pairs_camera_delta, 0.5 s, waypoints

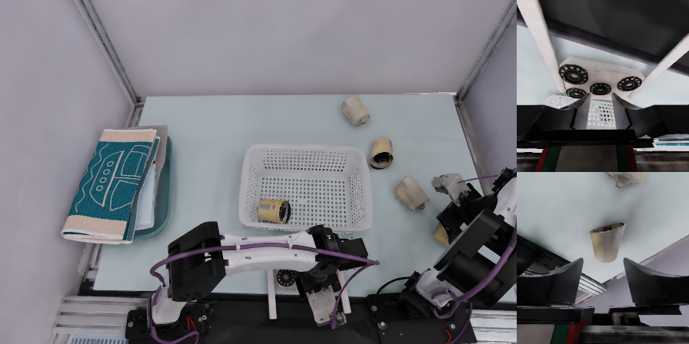R 514 149 901, -17 33 93, 73 -59 34, 82. L 125 241 903, 4 50 87, -97 24 -9, 45. Camera 959, -6 -53 -84

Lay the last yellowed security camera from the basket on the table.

R: position x=-71 y=-15 z=-27 rotation rx=-0.7 ry=-3.1 rz=-1.9 grip=-1 | L: position x=-8 y=-22 z=-28 rotation rx=+9.5 ry=-0.8 rz=-7.7 grip=+1
